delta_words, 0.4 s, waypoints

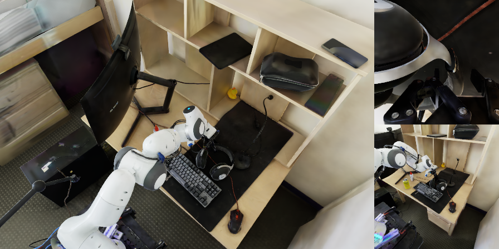R 169 1335 723, 46 87 -18, 8 15 98, 57. Camera 1368, 0 83 55, 100 0 0

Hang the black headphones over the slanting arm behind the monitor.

R right 6 down 3 near 1 tipright 1 close 40
